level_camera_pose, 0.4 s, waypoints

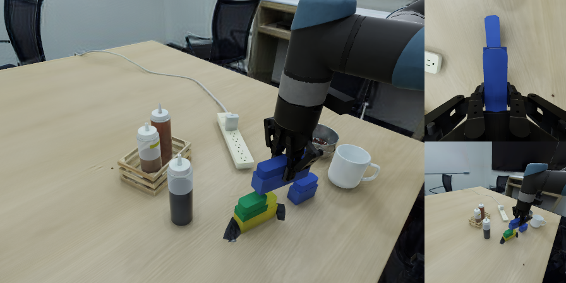R 155 342 401, 0 100 0, 47 0 -88, 29. Camera 473, 2 58 82, 100 -4 0
R539585350500600500547500412029

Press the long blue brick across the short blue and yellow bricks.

R544586353500600500552500414000
